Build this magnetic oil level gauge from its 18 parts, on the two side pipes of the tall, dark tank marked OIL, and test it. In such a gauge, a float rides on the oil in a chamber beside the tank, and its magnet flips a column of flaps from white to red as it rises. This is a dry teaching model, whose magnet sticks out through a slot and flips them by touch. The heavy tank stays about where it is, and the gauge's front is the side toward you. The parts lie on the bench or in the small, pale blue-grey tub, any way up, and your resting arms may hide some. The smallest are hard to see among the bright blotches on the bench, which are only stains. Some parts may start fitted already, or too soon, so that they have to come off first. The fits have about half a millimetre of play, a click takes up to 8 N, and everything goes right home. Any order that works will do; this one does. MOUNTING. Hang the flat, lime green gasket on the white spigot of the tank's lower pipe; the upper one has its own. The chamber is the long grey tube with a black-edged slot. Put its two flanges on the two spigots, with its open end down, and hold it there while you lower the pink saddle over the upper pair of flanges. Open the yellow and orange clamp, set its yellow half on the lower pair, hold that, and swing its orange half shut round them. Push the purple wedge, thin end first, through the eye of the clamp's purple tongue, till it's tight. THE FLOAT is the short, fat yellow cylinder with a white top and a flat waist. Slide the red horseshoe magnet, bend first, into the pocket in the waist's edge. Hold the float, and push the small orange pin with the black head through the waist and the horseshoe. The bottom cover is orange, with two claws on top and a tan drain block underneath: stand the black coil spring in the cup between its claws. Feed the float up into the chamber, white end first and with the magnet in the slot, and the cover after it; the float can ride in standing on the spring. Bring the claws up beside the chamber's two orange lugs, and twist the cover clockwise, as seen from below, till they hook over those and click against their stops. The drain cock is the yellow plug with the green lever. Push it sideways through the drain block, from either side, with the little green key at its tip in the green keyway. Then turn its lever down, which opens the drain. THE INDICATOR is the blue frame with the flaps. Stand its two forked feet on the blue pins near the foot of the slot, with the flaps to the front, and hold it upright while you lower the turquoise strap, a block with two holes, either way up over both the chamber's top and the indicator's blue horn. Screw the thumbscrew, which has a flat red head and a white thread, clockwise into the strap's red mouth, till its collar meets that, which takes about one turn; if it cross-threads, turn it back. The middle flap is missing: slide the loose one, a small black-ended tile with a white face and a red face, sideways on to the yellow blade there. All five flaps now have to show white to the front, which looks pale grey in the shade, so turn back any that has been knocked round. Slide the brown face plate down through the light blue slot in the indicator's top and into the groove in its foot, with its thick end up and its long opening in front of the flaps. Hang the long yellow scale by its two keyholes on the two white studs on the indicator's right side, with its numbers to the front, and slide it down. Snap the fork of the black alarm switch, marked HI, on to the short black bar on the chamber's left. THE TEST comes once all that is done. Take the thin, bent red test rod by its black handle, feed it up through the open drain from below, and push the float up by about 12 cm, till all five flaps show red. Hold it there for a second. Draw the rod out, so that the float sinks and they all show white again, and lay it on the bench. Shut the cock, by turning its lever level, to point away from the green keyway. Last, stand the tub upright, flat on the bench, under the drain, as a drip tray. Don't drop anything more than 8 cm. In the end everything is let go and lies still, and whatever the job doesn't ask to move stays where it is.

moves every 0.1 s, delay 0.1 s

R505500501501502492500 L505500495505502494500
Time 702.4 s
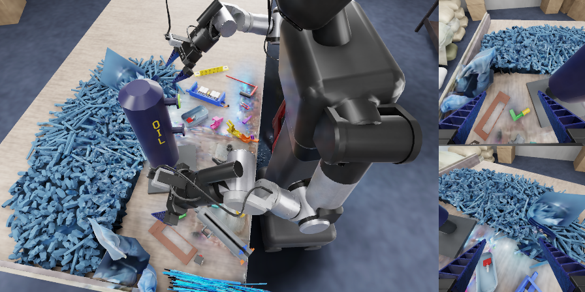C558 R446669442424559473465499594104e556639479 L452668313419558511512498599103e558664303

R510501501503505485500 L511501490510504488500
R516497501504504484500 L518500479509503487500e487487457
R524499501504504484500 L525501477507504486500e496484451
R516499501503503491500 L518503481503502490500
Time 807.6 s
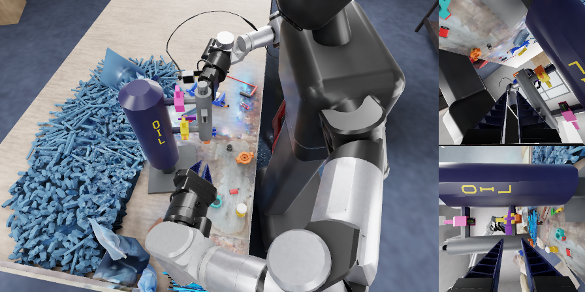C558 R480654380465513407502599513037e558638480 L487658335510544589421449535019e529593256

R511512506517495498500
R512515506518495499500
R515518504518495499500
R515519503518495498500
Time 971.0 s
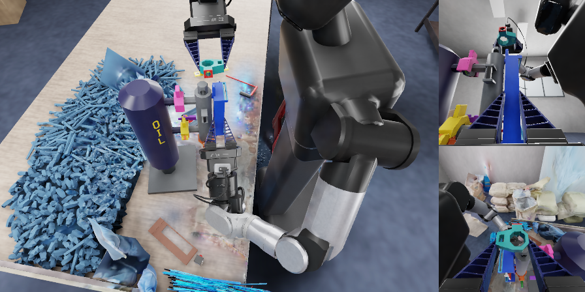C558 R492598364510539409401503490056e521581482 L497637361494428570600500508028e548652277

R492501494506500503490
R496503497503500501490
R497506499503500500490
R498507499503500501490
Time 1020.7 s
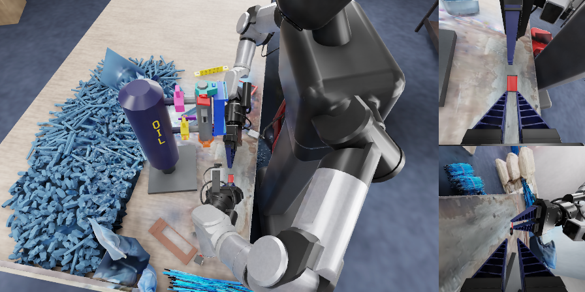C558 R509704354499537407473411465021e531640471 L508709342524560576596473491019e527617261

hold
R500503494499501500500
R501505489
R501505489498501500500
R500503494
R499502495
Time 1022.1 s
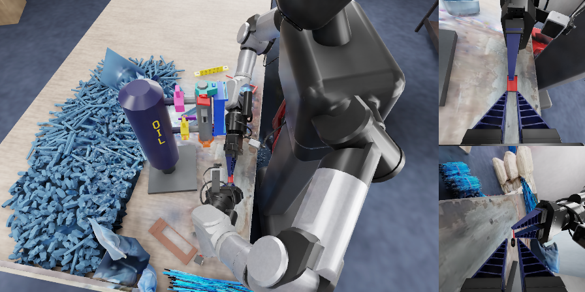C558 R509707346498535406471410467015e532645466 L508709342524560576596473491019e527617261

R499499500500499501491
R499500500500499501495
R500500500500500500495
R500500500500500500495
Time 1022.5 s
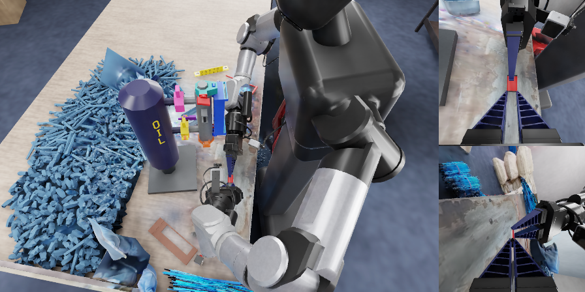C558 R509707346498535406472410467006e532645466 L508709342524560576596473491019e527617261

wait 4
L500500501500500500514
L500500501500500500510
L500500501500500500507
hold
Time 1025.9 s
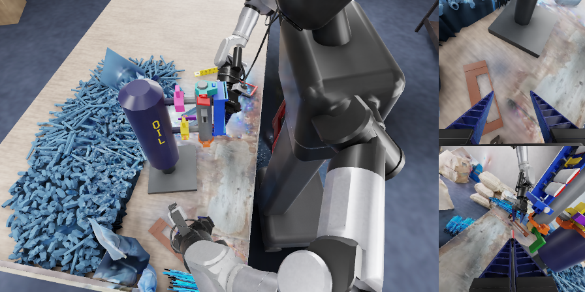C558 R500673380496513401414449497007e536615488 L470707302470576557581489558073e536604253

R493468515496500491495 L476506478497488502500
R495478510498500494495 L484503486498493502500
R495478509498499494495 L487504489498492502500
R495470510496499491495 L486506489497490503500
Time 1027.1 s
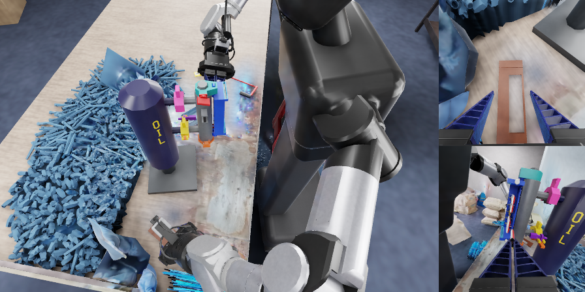C558 R494643389504502400402482496007e534595491 L456713294449576540561499579073e532607255

R500485496499496491495 L500500497
R500490497499497494495e499503500 L499500497
R501496495499498496495e499506500 L499500497
R501498493499499497495
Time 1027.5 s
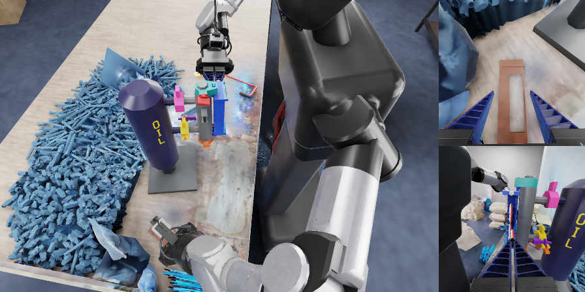C558 R495638388509500400401494491007e533595490 L456713294449577539561500579073e532607255

R501499493
R502499493500499498495
R502499493500499497495
R502500494500499498495
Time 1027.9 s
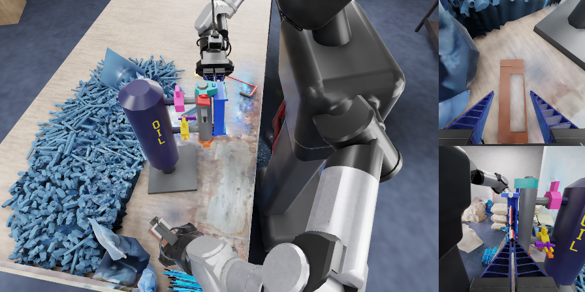C558 R495637385510499401401497490007e532596490 L456713294449577539561500579073e532607255

R502500494500499498495
R501500496
hold
hold
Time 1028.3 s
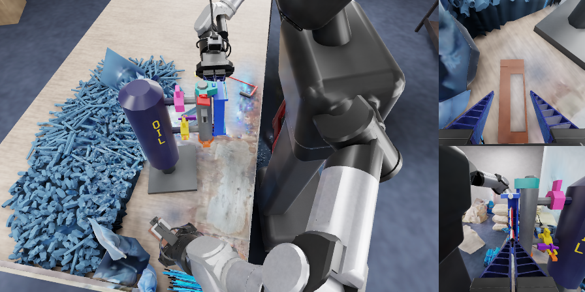C558 R496637384511499401401499489007e531597489 L456713294449577539561500579073e532607255

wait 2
R501500497
R502501495500502500495
R503501495
R502500497500502499495
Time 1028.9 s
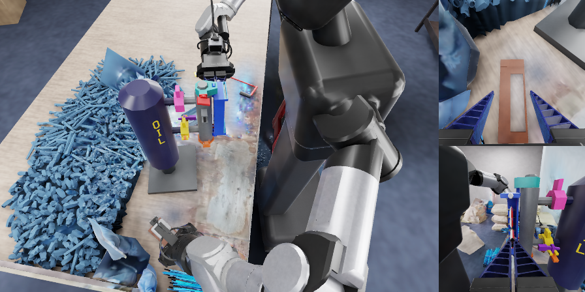C558 R496638382510499400400499490007e531597489 L456713294449577539561500579073e532607255

hold
hold
hold
hold
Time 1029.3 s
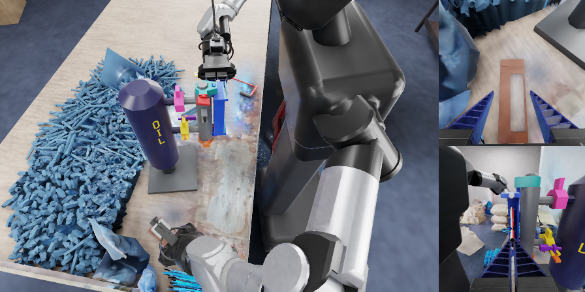C558 R497638381509499400400500491007e532597490 L456713294449577539561500579073e532607255

R500500498
R500500496501501501495
R501500496
R501499496
R500499496
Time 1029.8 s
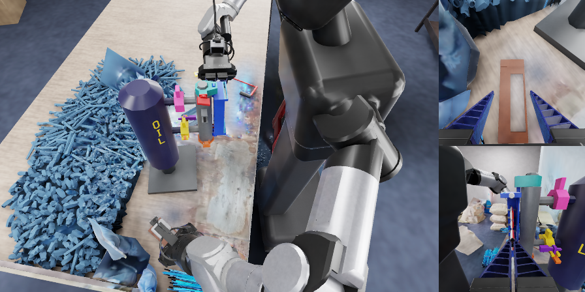C558 R497638380507500400400499493007e532597490 L456713294449577539561500579073e532607255

R500499495
R501499495
R501499494
R501499494
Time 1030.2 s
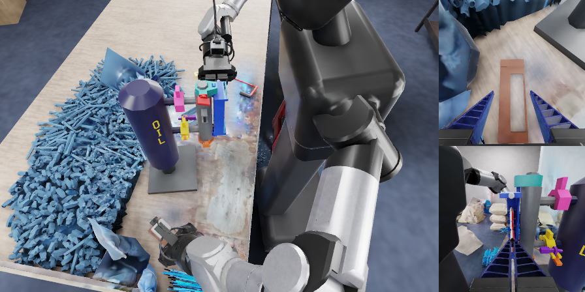C558 R497638378507500400400499493007e531597489 L456713294449577539561500579073e532607255

R501499495
R501499495
R501499494
R501499493
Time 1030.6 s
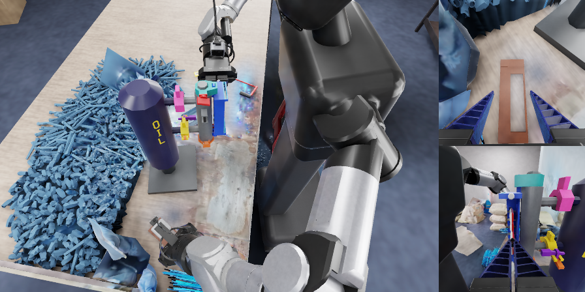C558 R497638377507500400400499493007e531598489 L456713294449577539561500579073e532607255

R501499494
R501499494
R501500493
R501499494
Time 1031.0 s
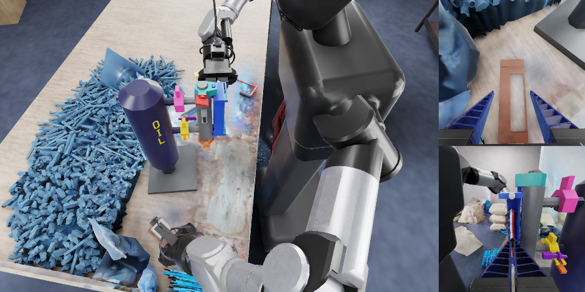C558 R497638374507500400400499493007e530599489 L456713294449577539561500579073e532607255

R501499494
R501499494
R501499494
R501499496
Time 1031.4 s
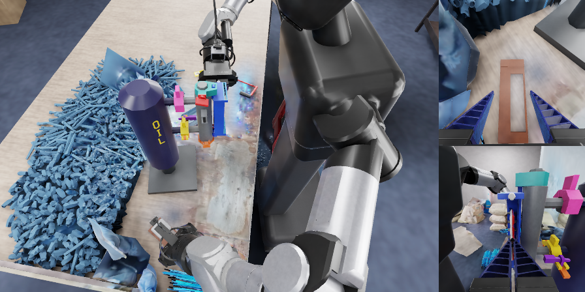C558 R497638373507500400400499493007e529600488 L456713294449577539561500579073e532607255

R502498497
R502498498
R501499499
hold
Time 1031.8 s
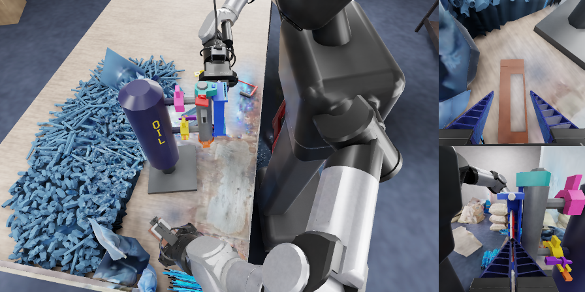C558 R497637372507500400400499493007e529600488 L456713294449577539561500579073e532607255

hold
R501499498
R501499496
R501499497
R501499498
hold
R500500500
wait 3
R500500500500500500514
R500500500500500500506
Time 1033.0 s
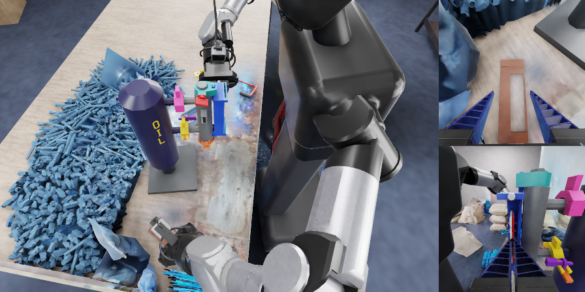C558 R497637371508500400400499492009e529600488 L456713294449577539561500579073e532607255

hold
hold
hold
hold
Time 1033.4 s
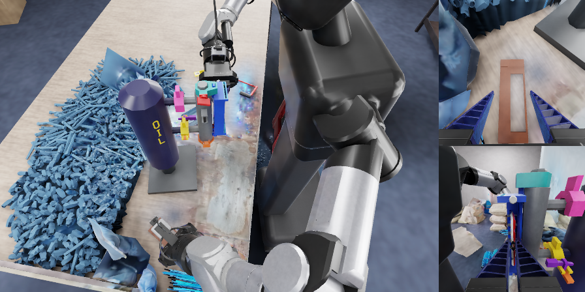C558 R498637371508500400400499492013e528600488 L456713294449577539561500579073e532607255

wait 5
L499502501
L498504503
L497504504
L497502502
L497502502
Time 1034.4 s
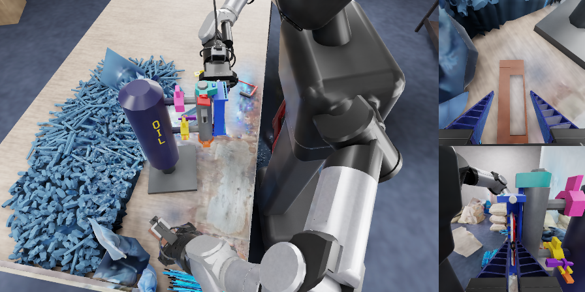C558 R497637371508500400400499492013e528600488 L455714294449577539561500579073e531608256

L497504503
L496504504
L497502502
L498502502
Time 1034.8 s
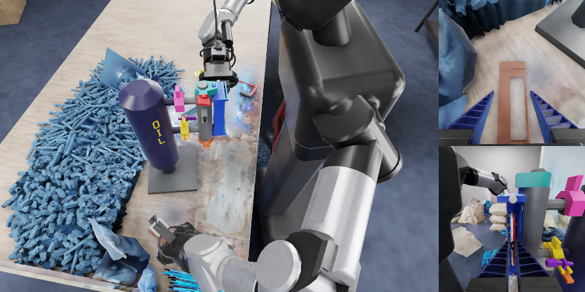C558 R497637371508500400400499492013e528600488 L454716295449577539561500579073e530609257

L497504503
L497505504
L498503503
L498503502
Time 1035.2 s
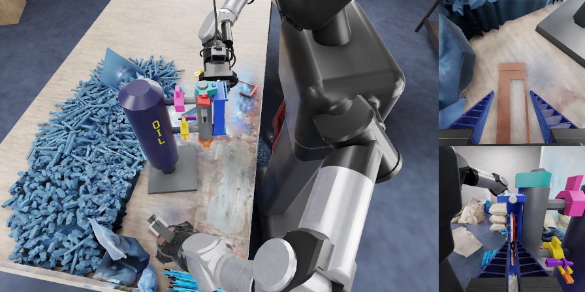C558 R497637371508500400400499492013e529600488 L453717296449577539561500579073e529611258

L497504503
L496504503
L498505502
L499506501
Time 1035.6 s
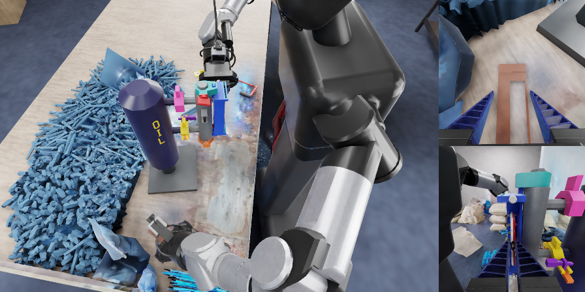C558 R497637371508500400400499492013e529600488 L452719297449576539561500579073e528612259

L500507501
L500503501
L500500500
L500500500
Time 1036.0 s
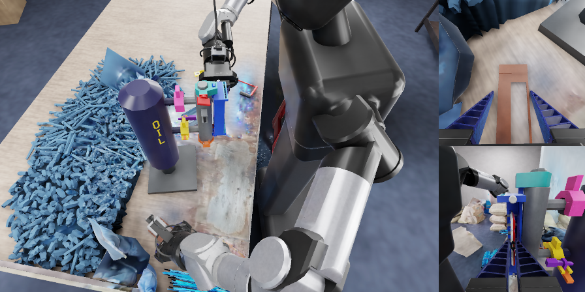C558 R497637371508500400400499492013e529600488 L451720297449576539561500579073e528613259

hold
hold
hold
L500500501500500500460
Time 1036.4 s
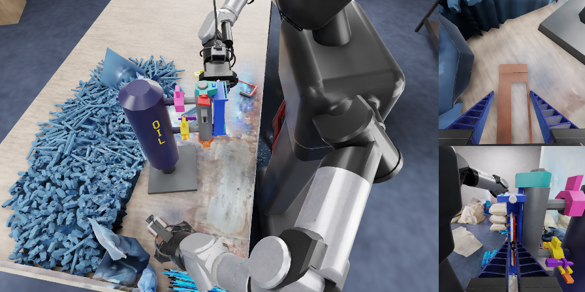C558 R497637371508500400400499492013e529600488 L451720297449577539561500579073e528613259

L500500501500500500460
L500500500500499500460
L500500501501499500460
L501500501501500500460
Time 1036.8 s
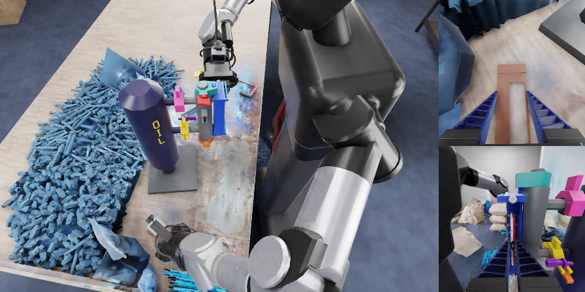C558 R497637371508500400400499492013e529600488 L451719297449576539560500580059e527613259

L500500500500500500460
hold
hold
hold
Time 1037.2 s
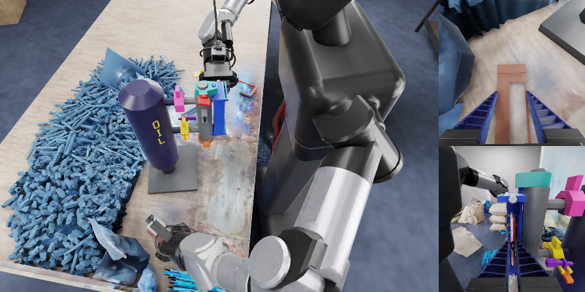C558 R497637371508500400400499492013e529600488 L451719297449576539561500580059e528612259

hold
R499500511 L501490501501501500490
R499500523 L502480502501503500490
R498504524498506496509 L506483508503510501490
R499506519495511491509 L513492516506516501490
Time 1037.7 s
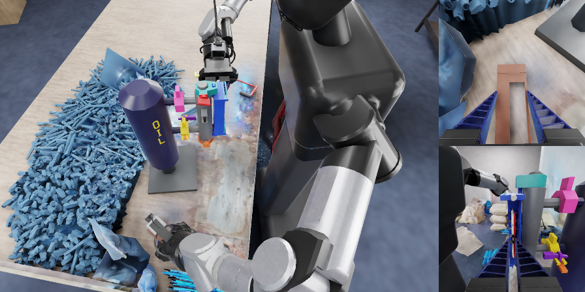C558 R497637377506499400400500494014e531598489 L452715298451576543564498577059e529611258

R505513516494512489506 L518495519508515502490
R508517514494511490500 L518492523508513504490
R507514509495508492500 L515494519505510503490
R507515507495507493500 L516494521505509502490
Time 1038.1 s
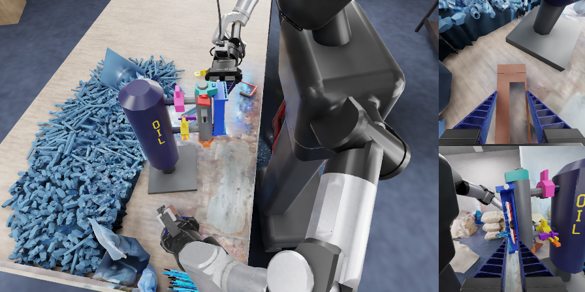C558 R498643384488492401402515511021e539600492 L461712308460569561580493560059e536617256

R508517507495508493500 L518491525506509504490
R508522509496509492500 L522491529506509504490
R506514506497505495500 L515494519504506502490
R506515505497505495500 L513493519504505503490
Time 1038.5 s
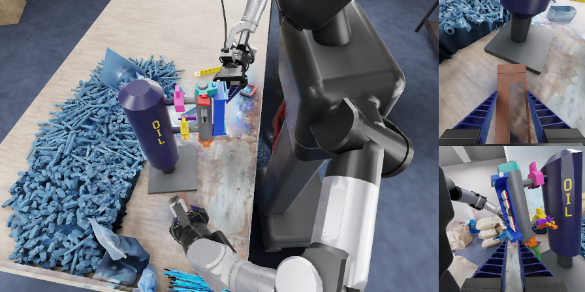C558 R501650387477488404405524520021e543606492 L468709317465562570586492550059e539619255

R507520506496508494500 L516492524505506505490
R509525506495509492500 L522491530506507504490
R507517504497506495500 L514494520504505503490
R506517504497506495500 L513493520503504504490
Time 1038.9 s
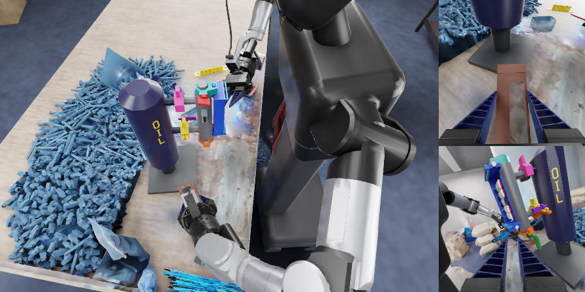C558 R504658389466485407410533528021e547613492 L475707327468555577590494542059e543621254

R506521505496507494500 L516491525504504505490
R509526505495508492500 L521490530506505504490
R506517503497506495500 L514494520504503503490
R505516502497506495500 L513494520503503504490
